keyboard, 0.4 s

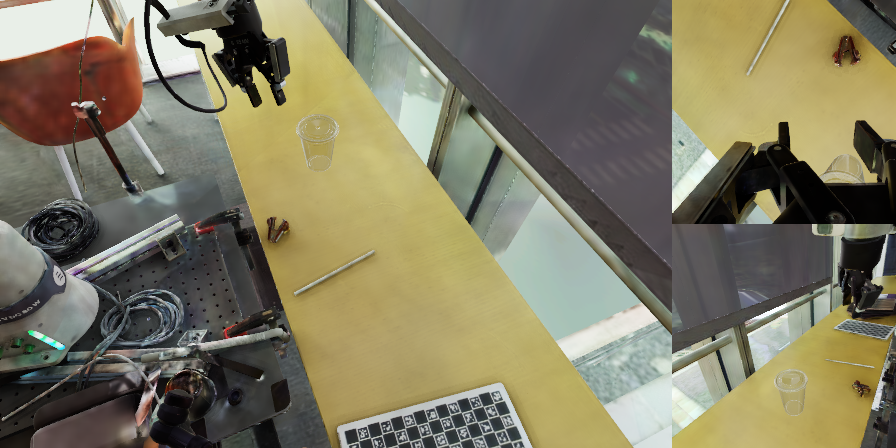R -119 445 599, 27 92 -28, -85 37 38, 53. Camera 756, 0 80 60, 100 0 0

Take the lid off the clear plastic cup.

> d13 f40 w42 k9 q13 j1 x1
